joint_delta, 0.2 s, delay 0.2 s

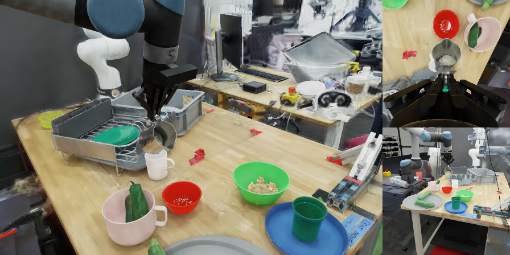R joints -202 -87 107 -101 -74 61, 496 16 268, -4 31 -95, -99 -10 1, 5. Camera 180 -547 521, 55 72 -42, 77 -63 -5

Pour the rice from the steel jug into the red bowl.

R497501498501503497495
